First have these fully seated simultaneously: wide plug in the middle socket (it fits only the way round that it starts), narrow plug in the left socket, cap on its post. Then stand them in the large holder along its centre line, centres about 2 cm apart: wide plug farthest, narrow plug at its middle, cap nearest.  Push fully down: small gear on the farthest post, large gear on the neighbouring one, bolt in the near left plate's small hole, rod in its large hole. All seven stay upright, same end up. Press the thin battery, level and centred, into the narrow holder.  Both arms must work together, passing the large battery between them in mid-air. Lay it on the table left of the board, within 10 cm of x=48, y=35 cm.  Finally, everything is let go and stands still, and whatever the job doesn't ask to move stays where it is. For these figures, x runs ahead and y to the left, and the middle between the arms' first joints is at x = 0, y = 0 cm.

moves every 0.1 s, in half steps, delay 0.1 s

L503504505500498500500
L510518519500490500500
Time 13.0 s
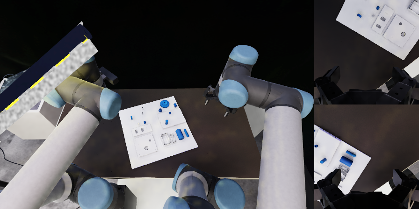C554 R560658356497600498575501434085 L438656357501600500575499434085

L520542538500478500500
L532570561499464502500
L544602581499450502500
L553632595499438502500
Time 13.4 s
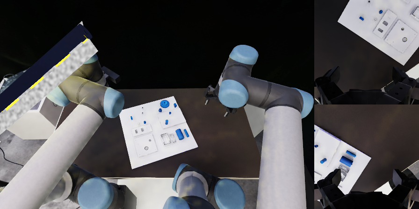C554 R560658356497600498575501434085 L441660361502600501580499440085

L558658601499426502500
L558680601497420500500
L558694596497414500500
L553704584497412500500
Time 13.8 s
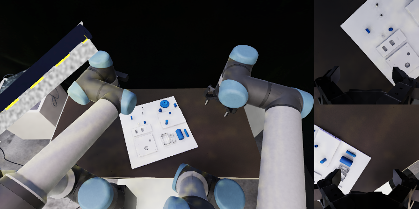C554 R560658356497600498575501434085 L448679375501600501595499469085

L547706568497412503500
L540700552497416503500
L533686536497422503500
L525666523499430502500
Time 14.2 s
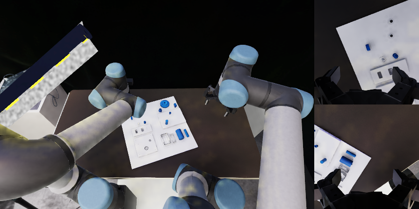C554 R560658356497600498575501434085 L454703384501600501600499505085

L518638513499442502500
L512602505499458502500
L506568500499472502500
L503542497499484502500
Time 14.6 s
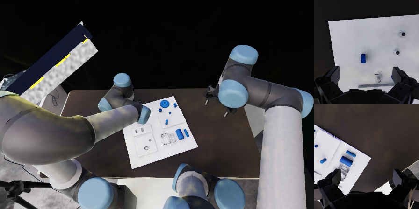C554 R560658356497600498575501434085 L457718386500600501596499527085

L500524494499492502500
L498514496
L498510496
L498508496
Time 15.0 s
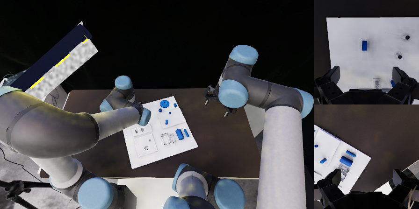C554 R560658356497600498575501434085 L457720386500600501595500531085

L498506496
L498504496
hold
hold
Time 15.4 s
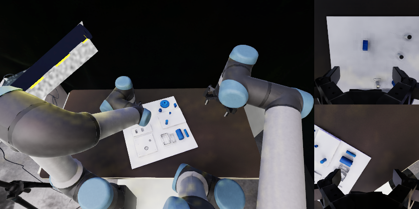C554 R560658356497600498575501434085 L457721386500600500595500531085

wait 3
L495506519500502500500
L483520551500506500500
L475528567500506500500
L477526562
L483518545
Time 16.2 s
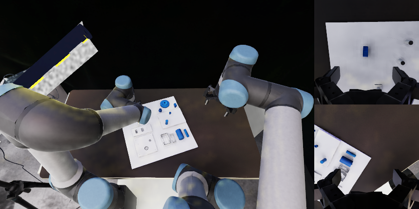C554 R560658356497600498575501434085 L455723389499600500596501529085

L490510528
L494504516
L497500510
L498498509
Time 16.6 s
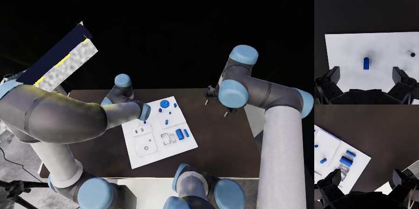C554 R560658356497600498575501434085 L454725393499600500596501528085

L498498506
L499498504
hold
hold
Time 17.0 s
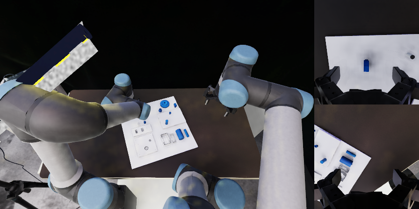C554 R560658356497600498575501434085 L453724394500600500596500528085

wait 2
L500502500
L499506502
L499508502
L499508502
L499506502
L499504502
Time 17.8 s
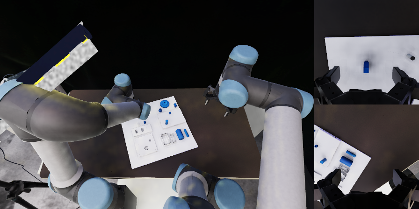C554 R560658356497600498575501434085 L453725394500600500596500528085

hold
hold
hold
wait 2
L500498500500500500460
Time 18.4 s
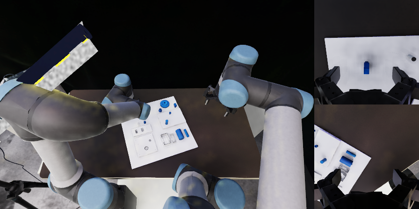C554 R560658356497600498575501434085 L453726395500600500596500528085

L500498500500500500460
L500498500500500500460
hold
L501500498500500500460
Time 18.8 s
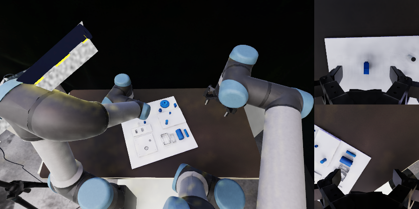C554 R560658356497600498575501434085 L453725395500600500596500528070

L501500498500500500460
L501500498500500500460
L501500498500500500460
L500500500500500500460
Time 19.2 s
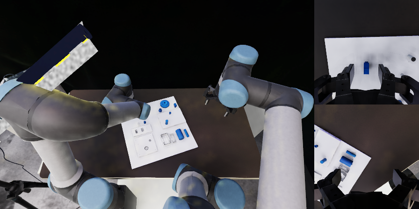C554 R560658356497600498575501434085 L453725395500600500596500528035

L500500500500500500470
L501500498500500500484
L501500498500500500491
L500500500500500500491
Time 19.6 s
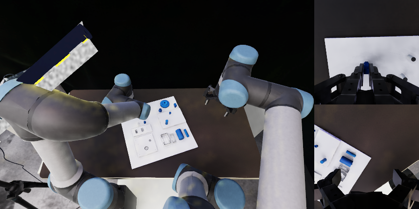C554 R560658356497600498575501434085 L453725395500600500596500528009

L500500500500500500491
L500486500
L500470500
L500472500
L502476501
L502484501
L502490501
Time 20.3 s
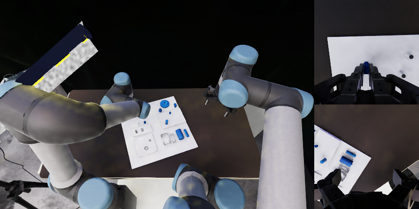C554 R560658356497600498575501434085 L453723394499600500596501528009

L500494503
L500496503
hold
hold
